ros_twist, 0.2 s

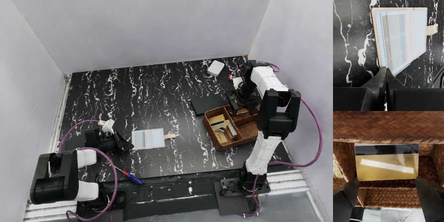R 325 -369 92, 1 5 -100, 22 -97 -5, 85. L 239 181 17, 49 -68 -54, -9 -66 75, 0. Camera -143 26 891, 54 -4 -84, -10 -99 -2

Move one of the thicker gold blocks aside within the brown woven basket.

right_twist: {linear: {x: 0.000, y: 0.001, z: -0.039}, angular: {x: 0.00, y: 0.00, z: 0.00}}
right_gripper: {position: 0.079}
left_twist: {linear: {x: 0.000, y: 0.000, z: 0.000}, angular: {x: 0.00, y: 0.00, z: 0.00}}
left_gripper: {position: 0.000}
